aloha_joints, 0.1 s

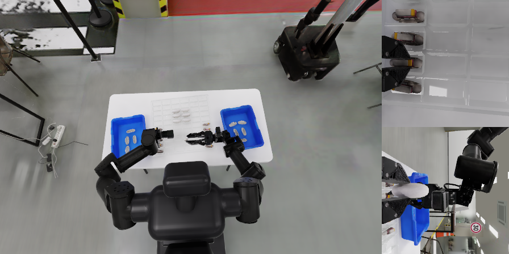R joints -22 -25 40 -59 -35 -31 73, 383 -16 163, -2 100 1, 100 2 0, 22. L joints -37 38 -65 -101 -34 62 -77, 396 192 31, 0 0 -100, -100 -9 0, 12. Camera 6 -22 1328, 37 -2 -93, -5 -100 0
[-0.653, 0.657, -1.141, -1.759, -0.593, 1.074, -1.352, 0.12, -0.390, -0.442, 0.695, -1.024, -0.616, -0.538, 1.283, 0.21]

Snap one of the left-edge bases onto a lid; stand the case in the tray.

[-0.669, 0.670, -1.146, -1.792, -0.605, 1.094, -1.386, 0.00, -0.390, -0.442, 0.695, -1.024, -0.616, -0.538, 1.283, 0.00]
